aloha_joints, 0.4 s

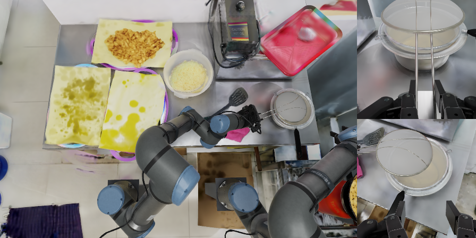R joints -150 -88 -108 -69 126 -81, 261 -687 286, 55 22 -81, 38 -92 0, 54. L joints -135 -127 -105 14 67 16, 370 -416 134, 24 -79 -56, -96 -29 0, 25. Camera 73 -6 1217, 26 0 -96, -2 -100 0
[-2.352, -2.213, -1.828, 0.240, 1.173, 0.282, 0.29, -2.620, -1.533, -1.880, -1.199, 2.197, -1.420, 0.61]

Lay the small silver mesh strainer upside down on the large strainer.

[-2.364, -2.251, -1.774, 0.226, 1.175, 0.278, 0.00, -2.620, -1.533, -1.880, -1.199, 2.197, -1.420, 0.61]
